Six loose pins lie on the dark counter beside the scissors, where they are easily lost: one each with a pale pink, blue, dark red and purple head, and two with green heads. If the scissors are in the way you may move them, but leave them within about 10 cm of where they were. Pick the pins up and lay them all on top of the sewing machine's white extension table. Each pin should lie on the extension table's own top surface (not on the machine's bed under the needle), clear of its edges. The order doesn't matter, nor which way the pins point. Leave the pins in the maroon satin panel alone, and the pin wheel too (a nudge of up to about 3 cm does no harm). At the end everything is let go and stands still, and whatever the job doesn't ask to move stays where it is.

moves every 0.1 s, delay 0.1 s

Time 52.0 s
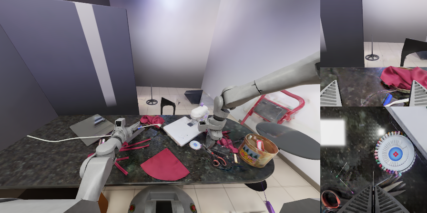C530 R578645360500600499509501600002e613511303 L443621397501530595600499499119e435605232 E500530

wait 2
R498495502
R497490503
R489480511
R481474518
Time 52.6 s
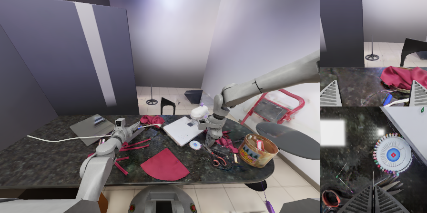C530 R577642361500600499510501600002e612509304 L443621397501530595600499499119e435605232 E500530

R475474527
R471478530
R468486531
R467493531
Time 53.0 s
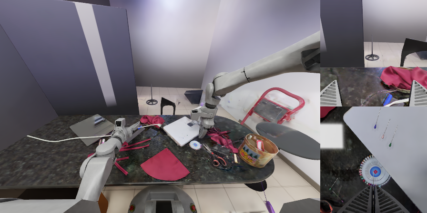C530 R566631373499600500510500600002e604507310 L443621397501530595600499499119e435605232 E500530

R469505528
R471515525
R482519514
R490519505
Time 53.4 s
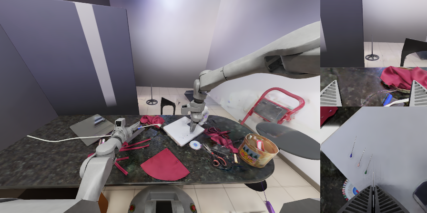C530 R555632384500600500510500599002e593511319 L443621397501530595600499499119e435605232 E500530

R495512500
R496506499
R497503499
R498503499
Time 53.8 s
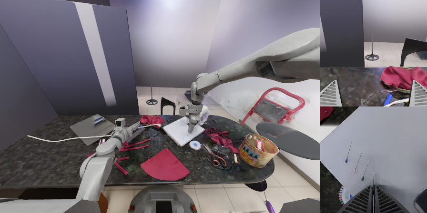C530 R553635385501600500510500600002e590514320 L443621397501530595600499499119e435605232 E500530

R498503499
R498503499
R498502500
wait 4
R500501500500500500514
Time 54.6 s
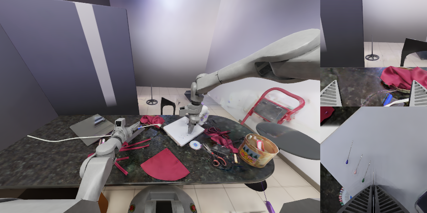C530 R553635385500600499510500600002e590514320 L443621397501530595600499499119e435605232 E500530

R500502500500500500514
R502496498500497500509
R503489495500494500500
R515485480500486500500
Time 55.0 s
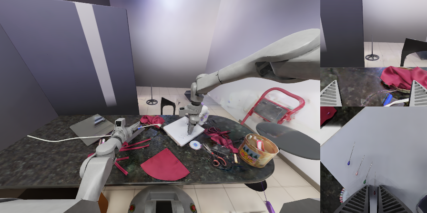C530 R552635384500600499507501600014e591513319 L443621397501530595600499499119e435605232 E500530

R524485466500479500500
R528496455500475500500
R528506452501473500500
R527515451501472501500
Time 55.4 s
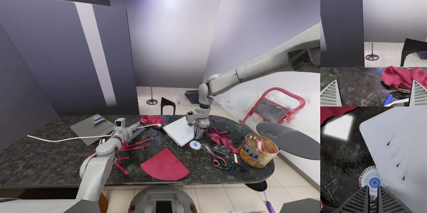C530 R562634369501600498477502597014e603505311 L443621397501530595600499499119e435605232 E500530

R525519452501471502500
R521523457500477502500
R517525462500482501500e525514475
R512520476501490500500e520519481
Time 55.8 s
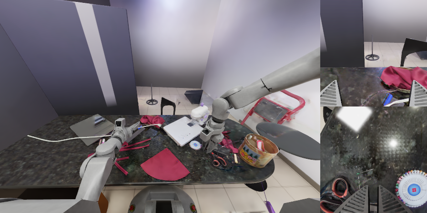C530 R573643351501600500444501583014e614503300 L443621397501530595600499499119e435605232 E500530

R506517482
R505510492
R504504498e504506497
R503501500e503505498
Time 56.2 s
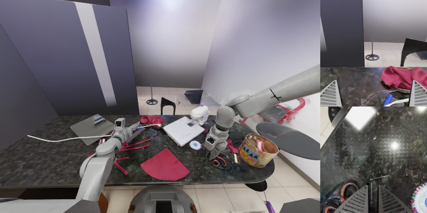C530 R575648345500600500440500580014e619508296 L443621397501530595600499499119e435605232 E500530

R502501500
R502501500
R502500501
hold
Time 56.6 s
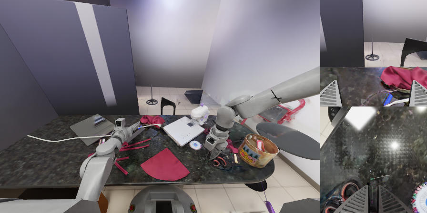C530 R575649345500600500440500580014e619509295 L443621397501530595600499499119e435605232 E500530

hold
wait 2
Re507513494
Re512525487
R501503496e514531483
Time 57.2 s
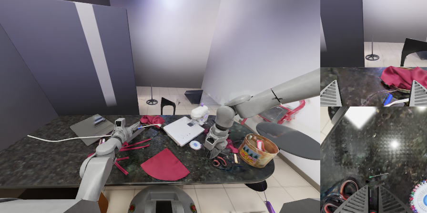C530 R575648346501600500439500579014e620512294 L443621397501530595600499499119e435605232 E500530

R501503497e513534483
R502501499
R505501499
R505498503
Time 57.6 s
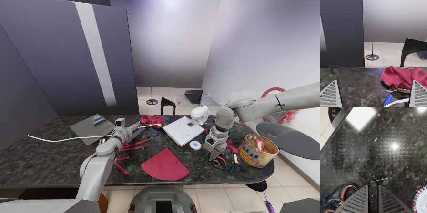C530 R575649344500600499440500580014e624520290 L443621397501530595600499499119e435605232 E500530

R504497504
R501498503
hold
hold
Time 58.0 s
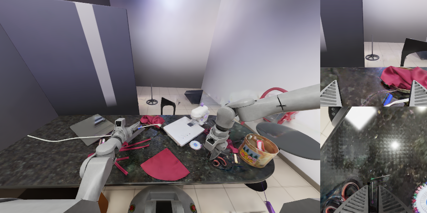C530 R576649345501600500440501580014e624521289 L443621397501530595600499499119e435605232 E500530

hold
hold
hold
R501502500
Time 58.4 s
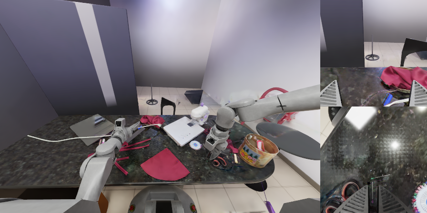C530 R576649345501600500440501580014e625522288 L443621397501530595600499499119e435605232 E500530

R501505500
R501507500
R501508501
R500507502
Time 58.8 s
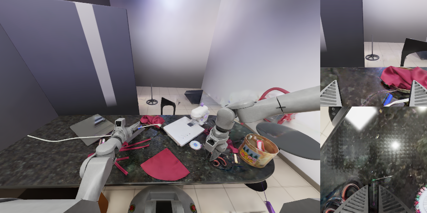C530 R576651344501600499440501580014e624522289 L443621397501530595600499499119e435605232 E500530

R500506502
R501504503
R502503503
R506502507
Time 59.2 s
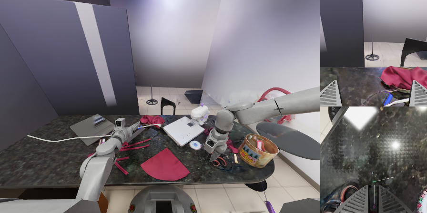C530 R576653344501600499440501580014e624523289 L443621397501530595600499499119e435605232 E500530

R509501509
R511500511
R512500511
R507500507
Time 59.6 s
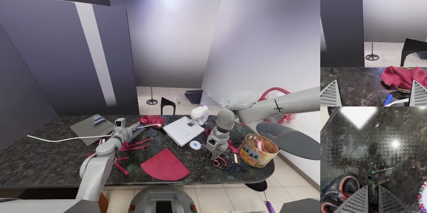C530 R580653348501600500440501580014e624523289 L443621397501530595600499499119e435605232 E500530

R502501502
hold
R499501500
R499501500500500501495
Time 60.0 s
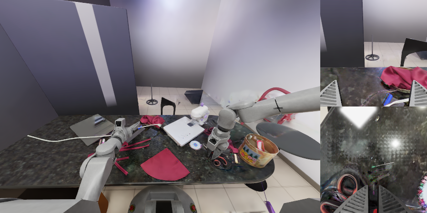C530 R581653348501600500440501580014e624523289 L443621397501530595600499499119e435605232 E500530

R499501501500500501495
R500501501500500500495
R499501501500500500495
R499501501500500500495
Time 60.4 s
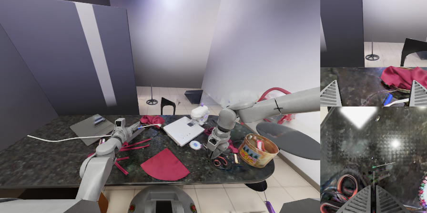C530 R581654348501600500440501580004e624524289 L443621397501530595600499499119e435605232 E500530

hold
hold
hold
R500494500500500500508
R499488501
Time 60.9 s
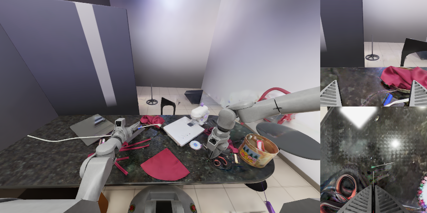C530 R581653349501600500440501580002e624523290 L443621397501530595600499499119e435605232 E500530

R495478505
R491472508
R493480508
R497491503
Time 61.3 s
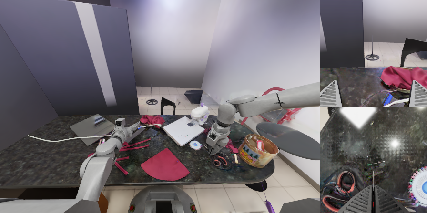C530 R580646351501600500440501580002e624521289 L443621397501530595600499499119e435605232 E500530

R498497499
R498498499
R498498499
R498498499
hold
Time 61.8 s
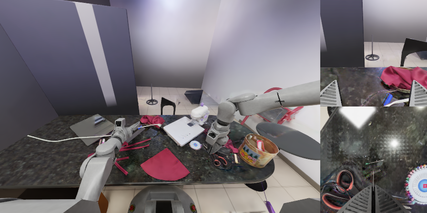C530 R579645351501600500440501580002e624521290 L443621397501530595600499499119e435605232 E500530

hold
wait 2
R497495502
R494489505
R484481515
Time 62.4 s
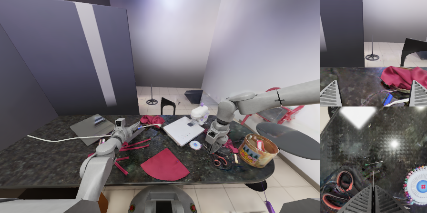C530 R578644351501600500440501580002e623520291 L443621397501530595600499499119e435605232 E500530

R474477523
R468479531
R464485532
R461490534
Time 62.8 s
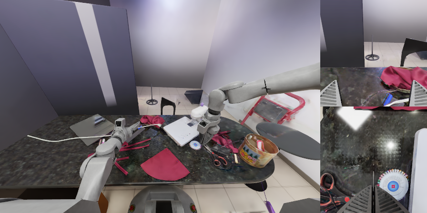C530 R565634361499600500440499580002e616516300 L443621397501530595600499499119e435605232 E500530

R459494534
R459499535
R458502535e452504534
R461510531e453509530
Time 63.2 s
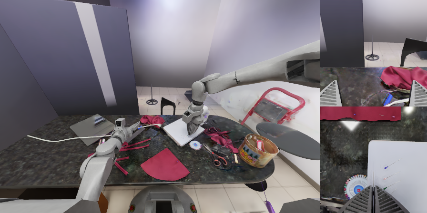C530 R548629376500600500440500580002e602517314 L443621397501530595600499499119e435605232 E500530

R463514531
R475517519
R487519507
R496513501
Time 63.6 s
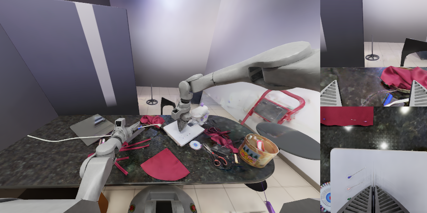C530 R536633386501600500440500580002e587521322 L443621397501530595600499499119e435605232 E500530

R499506500
R500503500
R500503500
R500503500
R500502500
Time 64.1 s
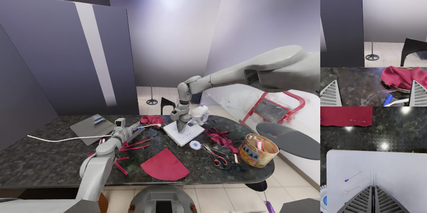C530 R535635386501600500440501580002e586523323 L443621397501530595600499499119e435605232 E500530

hold
hold
hold
R501502501500501501514
R501502501500501501514
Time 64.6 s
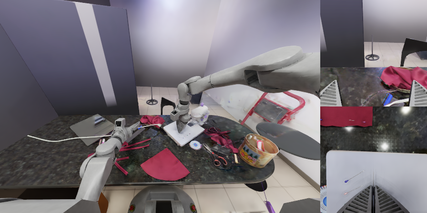C530 R535635386501600500440500580004e586523323 L443621397501530595600499499119e435605232 E500530

R503497498499504500509
R503490496499508500500
R513485486500517500500e514476493
R522481477501524500500e523469487
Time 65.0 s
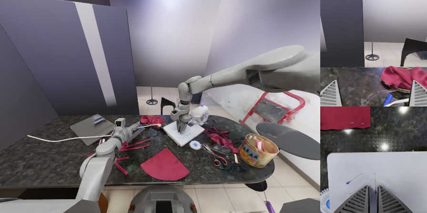C530 R536635384499600499447501585014e588521322 L443621397501530595600499499119e435605232 E500530

R532486470501531499500
R537493464501536499500
R543504458500539498500
R544508455500541499500
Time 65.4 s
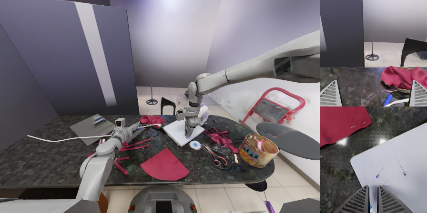C530 R547632371499600500490500599014e599514316 L443621397501530595600499499119e435605232 E500530

R540512458500538499500
R539518458498534499500
R533520462498529499500
R529520466498525500500
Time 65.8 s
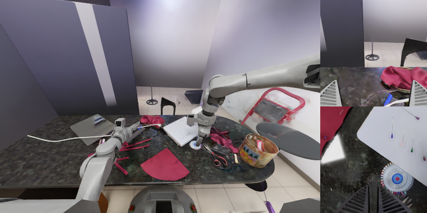C530 R560636357499600501540499592014e611521307 L443621397501530595600499499119e435605232 E500530

R527525467498521500500e520510477
R527528468499519500500e519505475
R515518486502510500500
R508513493501503500500
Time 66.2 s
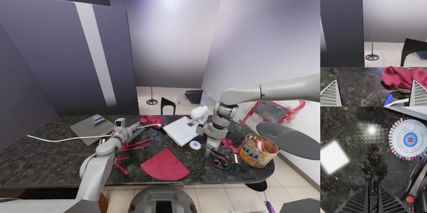C530 R571646344500600499564501577014e619527298 L443621397501530595600499499119e435605232 E500530

R502508495
R501504498
hold
hold
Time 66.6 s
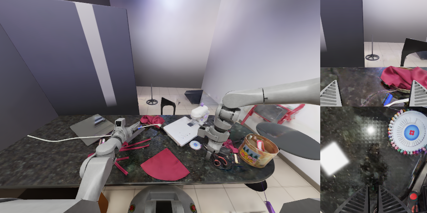C530 R572648343500600499565501576014e620527297 L443621397501530595600499499119e435605232 E500530

hold
Re499486502
Re496472505
R497494508e492463509
R499495507e491465508
R500496506
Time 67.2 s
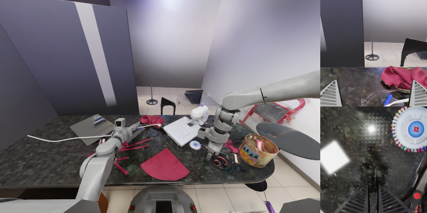C530 R572650341500600498565501576014e618521298 L443621397501530595600499499119e435605232 E500530

R501496505
R503499501
R503501499
hold
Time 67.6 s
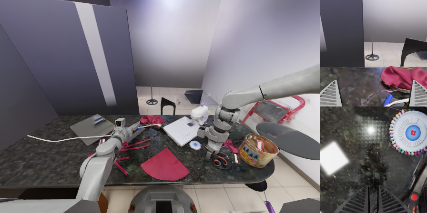C530 R572649342500600499565500576014e617517300 L443621397501530595600499499119e435605232 E500530

hold
hold
R502503499
R502506499
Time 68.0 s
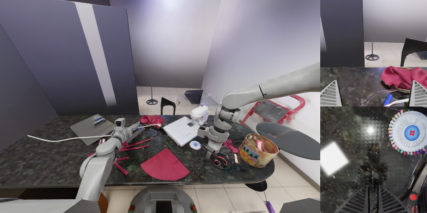C530 R572649343500600500565500576014e617516300 L443621397501530595600499499119e435605232 E500530

R502507500
R502509499
R502509499
R502509499
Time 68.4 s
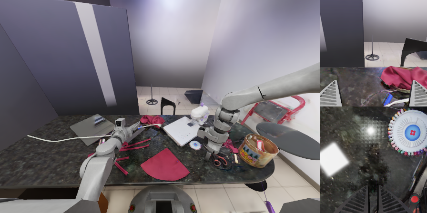C530 R572651343499600500565501576014e617516300 L443621397501530595600499499119e435605232 E500530

R503507499
R503506499
R503505500
R503505500
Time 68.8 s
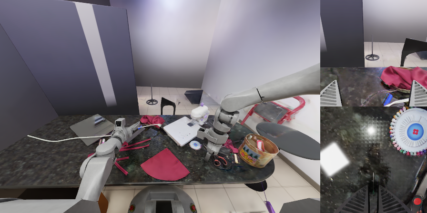C530 R572652343499600499565501576014e616517301 L443621397501530595600499499119e435605232 E500530

R503504500
R503504500
R503504500501499500495
R502504499500499500495
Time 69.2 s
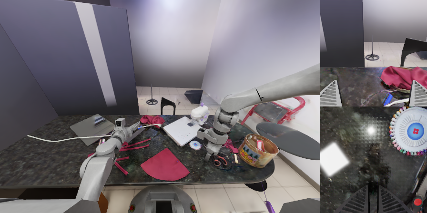C530 R572653343499600500565501576013e616518301 L443621397501530595600499499119e435605232 E500530

R501503498500499500495
R501502499500499499495
R502502499500499499496
R501502498
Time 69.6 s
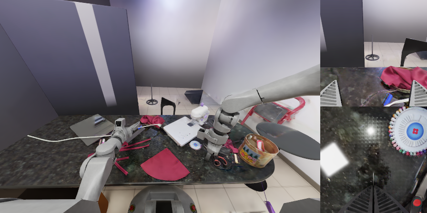C530 R572653343499600500565500576000e617518300 L443621397501530595600499499119e435605232 E500530

R501502498
R501502498
R501495499500500500508
R501489499
R503479504
R505473508
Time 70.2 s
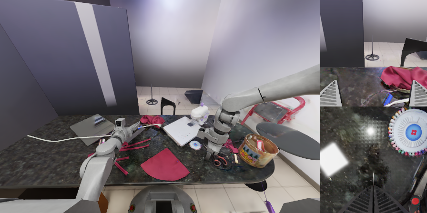C530 R572651343499600500565500576000e617517300 L443621397501530595600499499119e435605232 E500530

R504481507
R503491506
R502498503
R502498502
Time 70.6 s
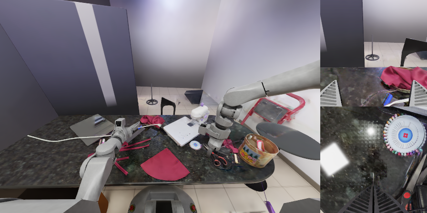C530 R573645345499600500565501576000e617514299 L443621397501530595600499499119e435605232 E500530

R501499501
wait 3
R499495503
R498489506
R491481518
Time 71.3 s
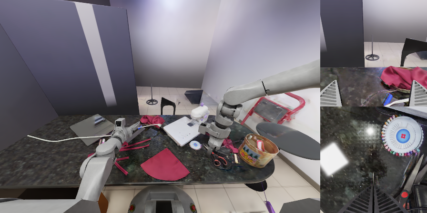C530 R573644346500600500565500576000e616513300 L443621397501530595600499499119e435605232 E500530

R485476527
R480478537
R477481541
R475488542
